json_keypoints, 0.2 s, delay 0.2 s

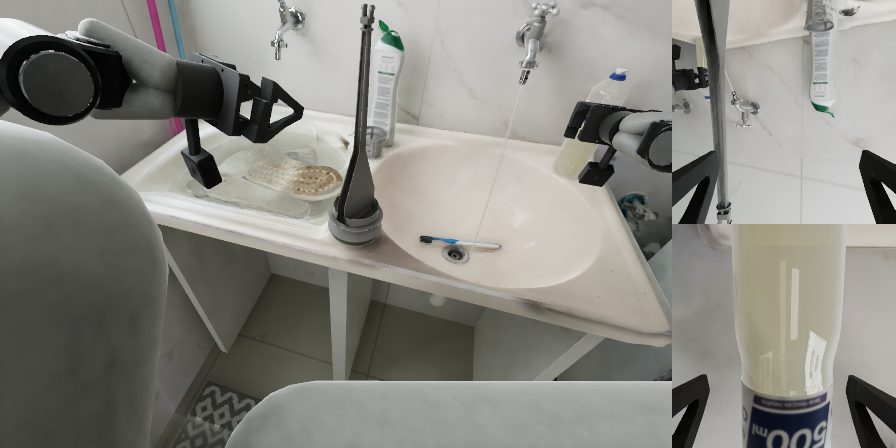R 680 -461 120, 90 -30 -32, 32 95 0, 89. L 480 148 259, 65 -63 -42, 69 72 -1, 89. Base. Camera 62 61 456, 70 1 -72, 0 -100 -1
{"right": {"points": [571.9, -425.4, 158.7, 662.3, -513.2, 120.0, 697.0, -409.5, 120.1]}, "left": {"points": [401.8, 223.8, 308.9, 517.9, 187.4, 258.4, 442.7, 108.7, 259.5]}, "base": [0.0, 0.0, 0.000]}

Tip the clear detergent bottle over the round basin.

{"right": {"points": [581.8, -426.7, 153.2, 672.9, -512.7, 114.3, 706.3, -412.1, 114.5]}, "left": {"points": [401.7, 223.6, 309.1, 517.9, 187.3, 258.5, 442.6, 108.5, 259.6]}, "base": [-0.1, 0.0, -0.001]}
